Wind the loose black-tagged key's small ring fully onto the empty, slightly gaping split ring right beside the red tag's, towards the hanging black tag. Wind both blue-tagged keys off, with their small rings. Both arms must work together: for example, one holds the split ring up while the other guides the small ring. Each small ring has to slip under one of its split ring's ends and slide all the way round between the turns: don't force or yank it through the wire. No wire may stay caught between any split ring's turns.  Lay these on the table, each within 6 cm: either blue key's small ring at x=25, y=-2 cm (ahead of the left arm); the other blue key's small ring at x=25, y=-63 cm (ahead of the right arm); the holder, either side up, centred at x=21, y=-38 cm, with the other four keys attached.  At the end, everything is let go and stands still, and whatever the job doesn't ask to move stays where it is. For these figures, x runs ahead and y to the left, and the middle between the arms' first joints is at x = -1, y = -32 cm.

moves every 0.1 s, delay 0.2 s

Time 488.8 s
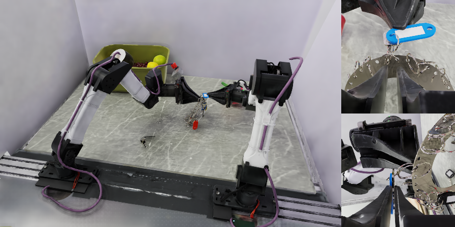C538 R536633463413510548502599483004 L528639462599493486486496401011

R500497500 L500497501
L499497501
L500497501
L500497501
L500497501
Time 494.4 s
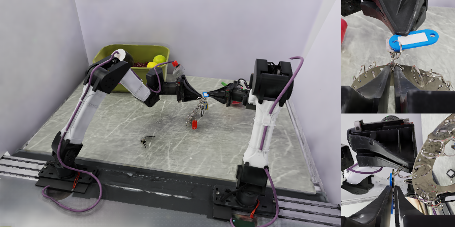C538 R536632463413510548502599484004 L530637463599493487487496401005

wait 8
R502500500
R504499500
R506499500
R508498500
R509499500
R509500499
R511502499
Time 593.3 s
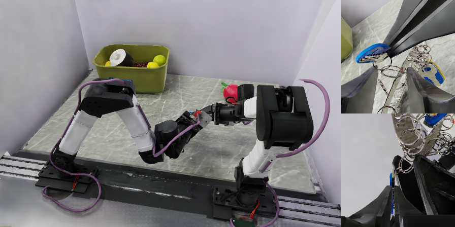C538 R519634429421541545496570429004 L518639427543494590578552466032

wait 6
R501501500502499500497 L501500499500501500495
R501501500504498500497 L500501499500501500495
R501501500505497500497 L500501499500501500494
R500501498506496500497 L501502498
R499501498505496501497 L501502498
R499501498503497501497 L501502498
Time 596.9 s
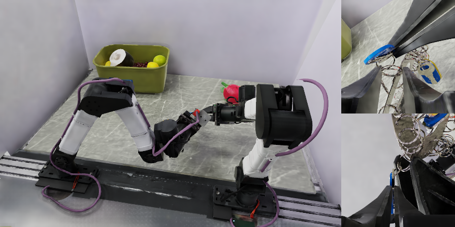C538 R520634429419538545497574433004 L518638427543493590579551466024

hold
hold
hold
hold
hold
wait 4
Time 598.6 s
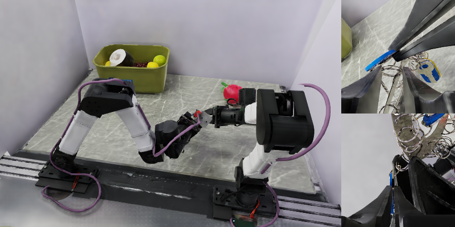C538 R520635428422536550498579439004 L518639427544494590578552466024

R508501501516508494497 L498499502
R508502502514508494497 L497499502
R508502503512508494497 L496499503
R508501504511508495497 L495499503
R508502504510508495497 L495499503
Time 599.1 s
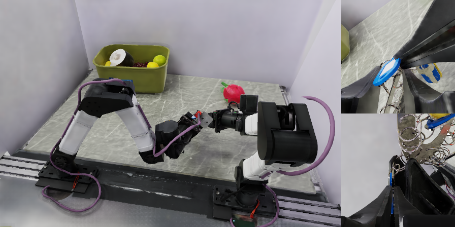C538 R522635426427532560499588452003 L519638426546494589577552464023

R508501505508507496497 L495499503
R507501506505506497497 L496499503
R507500507504505497497 L496499502
R507500507503505498497 L496499502
R507500507503505498497 L497499502
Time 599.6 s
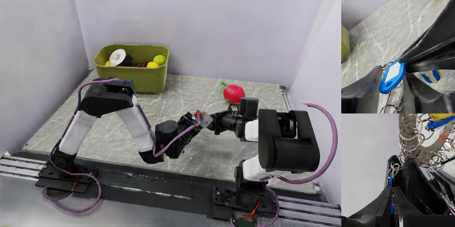C538 R522636425430530565500591458003 L519638426546494589577552464023

R507500507503505498497 L497499502
R506500506503504498497 L498499501
R505498506503503498497
R504498505503503499497
R503498504502502499497
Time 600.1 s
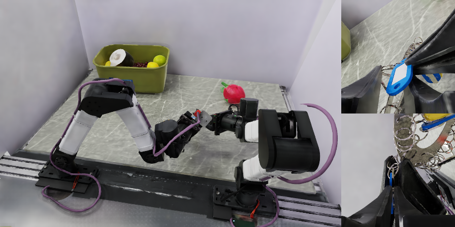C538 R522636426431530566500591459003 L519638427544493589578551465023

R502498503
R501498502
R501498502
R501498502
R501498501
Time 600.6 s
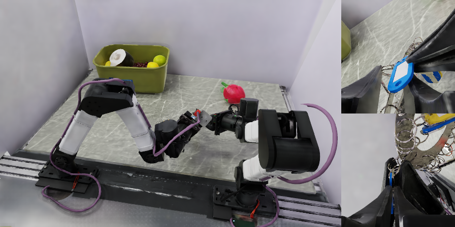C538 R523636426432530567500591460003 L518638427544493590579551465023

R501498501
R501498501
R501498501
R500498501
R500498501
R500498501
R500498500
R500498501
R500498501
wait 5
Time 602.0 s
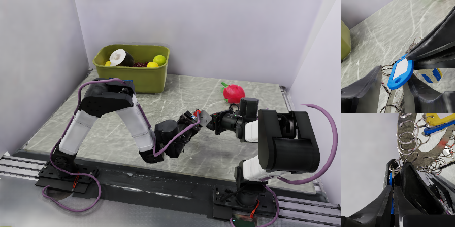C538 R523636427433530568500592460003 L518638427544493590579551465023

hold
hold
R501501499504503498497
R501502499508507495497
R501504498510510493497
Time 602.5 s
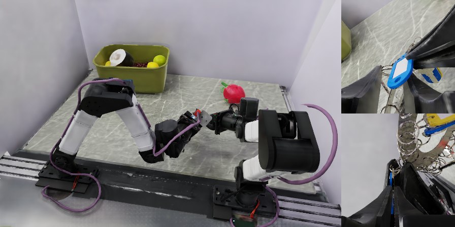C538 R523636427433530568500592460003 L518638427544493590578551465023

R502506498512514492497
R502506500508512494497 L499501501
R503506501505509497497
R504507501501506499497
R504507501500505500497
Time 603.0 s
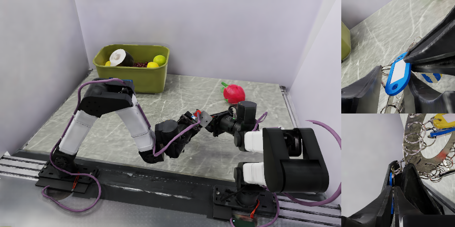C538 R523635426441526577504596471003 L519638427544494589578552465023

R503507501499504500497
R503507501499504500497
R504506501499504500497
R504506501499504499497
R503505501
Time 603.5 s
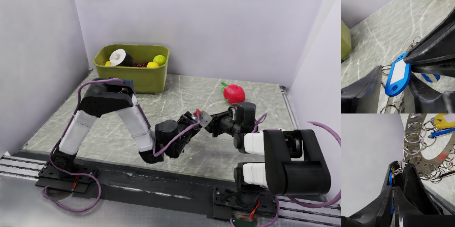C538 R523636426442525578503596472003 L518638427544494589578552465023

R502505501
R502505501
R502505501
R502504500
R502504500
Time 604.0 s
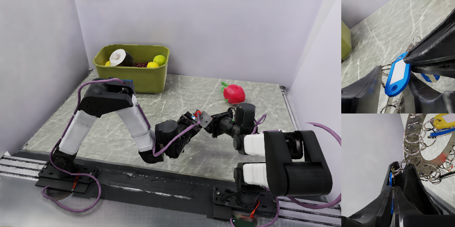C538 R523636426444524579503596472004 L518638427544494589578552465023

R502504500
R502504500
R502504500
R502504500
R501504500
R501504500
R501503500
R501502500
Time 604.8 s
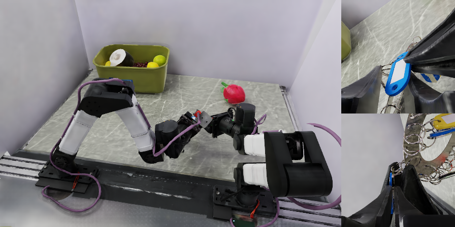C538 R523636426444525579503596472004 L518638427545494589578552465023

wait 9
L498498501
L497497501
L497496502
L496495502
L496495502
L496495502
L496494502
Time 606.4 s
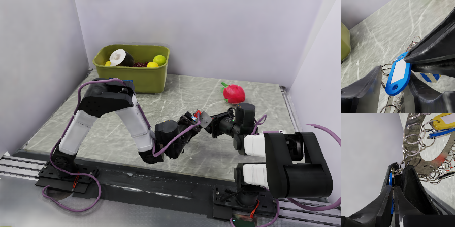C538 R523636426444525579503596472004 L519639427545494589577553464023

L496494502
L496494502
L496494502
L496494502
L496494503
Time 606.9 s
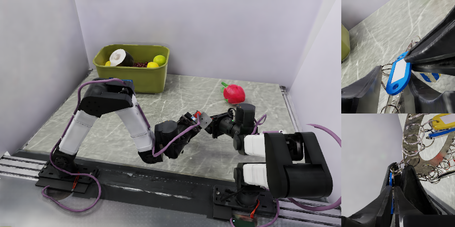C538 R523637426444526579503596471004 L519639426546494589577553464023

L496494503
L496494503
L496494503
L496494503
L496494503
R500498501499496502497 L498495502500498498508
R499496502497492504497 L498496502
R498495502495489506497 L499497501500498498514
R496492500494487506497 L500498501
R492489497496487507497 L501498500
R485485492498485508497 L505499498501501499493
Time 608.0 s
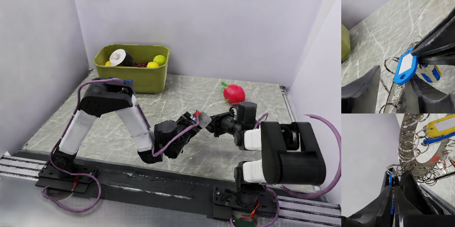C538 R526638428444530577502594465004 L518639427545494589577553465032

R481481489501483509497 L508500497501503501495
R479472491504482511497 L512503494502506504500
R478465494505480512497 L514507492502507507500
R478461496505479513497 L515509492502507508500
R477460496503478514497 L515510492502507508500
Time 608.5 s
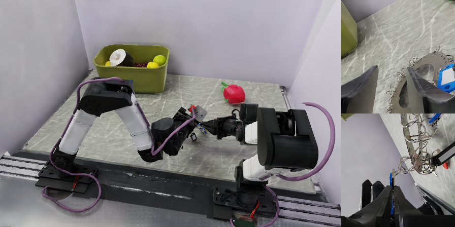C538 R528645429444540572501588452004 L515636429537492592584545470032

R477460495502478515497 L514510492502507508500
R476462493500479515497 L512510493501506507500
R476463493499480516497 L509510495501504506500
R476463492498482515497 L505509497500502504500
R476463493497483515497 L503507498
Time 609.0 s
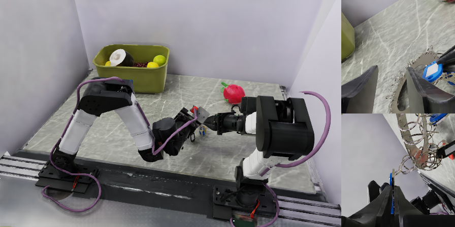C538 R527643430436543564500583444004 L517636428542492591581549467032

R475461493497484515497 L502507498
R475459495497486515497 L501506498
R473458496498487516497 L501506499
R472456497498489516497 L500505499
R472455498501488517497 L500504499
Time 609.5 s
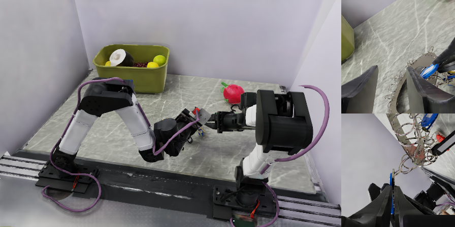C538 R527645430435552556498573431004 L517637428542492590580551467032

R472454498504488517497 L501503499
R473453498507487517497 L502503498
R473452499509487517497 L502503498
R473451499510486517497 L502502498
R473451499511486517497 L502501498
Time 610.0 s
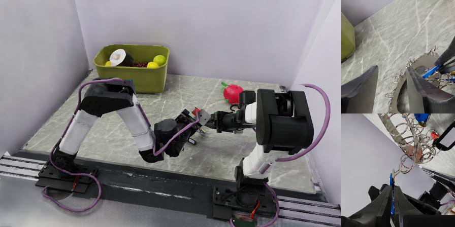C538 R527646429437557553497566425004 L517638428541493591580551468032

R473451499511486518497 L502501498
R475452499511486518497 L503502498
R476453498511486518497 L504502497500504501500
R476453498512486518497 L505502497501504501500
R476454498512486518497 L505503497501504502500
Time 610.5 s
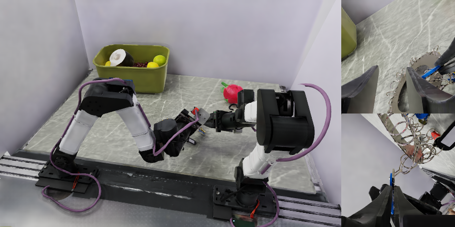C538 R526646430437558552497565424003 L516637429539493592581550469031

R476454498512486518497 L505503497500504502500
R476454498512486518497 L505503497501504502500
R477454498512486517497 L505503497501504502500
R476454497512486517497 L505503497501504502500
R476454498512486517497 L505503497501504502500
R477454497512486517497 L505503497500504502500
R477454497512486517497 L505503496501504502500
R477454497512486517497 L505503497501504502500
R477454497512486517497 L505503497501504502500
R500500500500500500497 L500500500500500500500
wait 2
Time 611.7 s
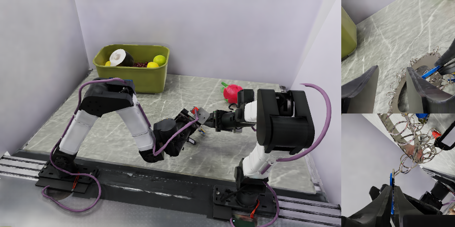C538 R526646430437558552497565424003 L516637429539492592582549469031

R495494499502497504497 L498496501
R493490498503496505497 L496494503500498497500
R493490498503496506497 L496494503500497497500
R493490498503496506497 L496494503500497497500
R493490498503496505497 L496494503500498497500
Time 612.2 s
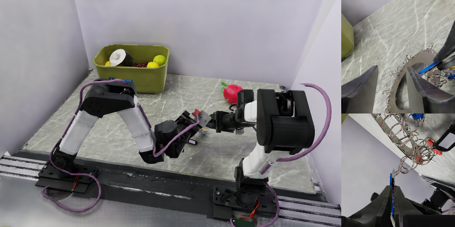C538 R527648430442562553497563423003 L517639428542493591579552467032

R493491498503496505497 L496494503500498497500
R494492498502496505497 L497495502
R495493497501497504497 L498496501
R495495497501497504497 L499498500
R496496497500498503497
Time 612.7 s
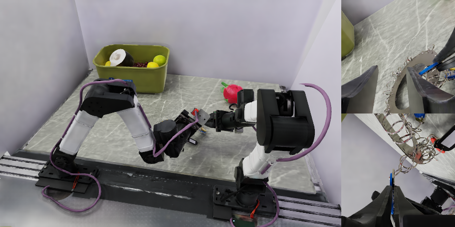C538 R527647430440560553497565424003 L516638428540492591581549468032

R497497498
R498498498
R498498499
R498498499
R499499499
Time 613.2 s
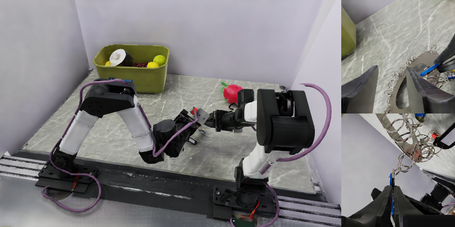C538 R526646430438558553497565424003 L516637429539492592582548469032

hold
hold
L502502500
L502502500
R501500502500499501497 L500500499498500500500
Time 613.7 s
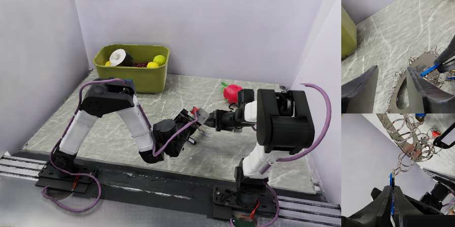C538 R526645430438558553497565424003 L516637429539492592582548469032

R502499505501498503497 L498499499496499498500
R504499508502497503497 L496498499494498497505
R505498512504497503497 L493498500493497494505
R507497515505498501497 L493499500494497494500
R509497518507499499497 L494500500496498495500
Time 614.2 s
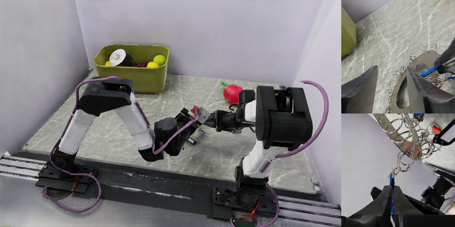C538 R526646430433555550495563423003 L516636428539494592581549469034

R509494518507499499497 L495502500497498496500
R509491518507499499497 L495503500498498497500
R507487516508498500497 L495503500499498497500
R505485515508498501497 L495504500499498498500
R504487512506498501497 L495503500
